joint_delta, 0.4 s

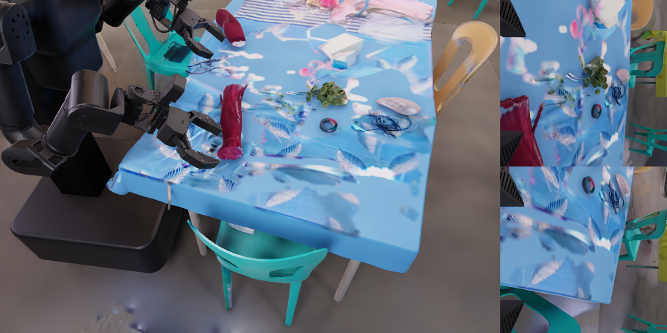R joints 3 -13 -8 -145 -33 83 -11, 474 -226 150, 78 13 -61, 16 -99 0, 108. L joints 30 15 19 -161 33 71 5, 373 228 155, 81 -13 -57, -15 -99 2, 108. Camera 653 -825 817, -12 63 -76, 99 16 -2

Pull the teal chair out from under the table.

R406450405640128562209468
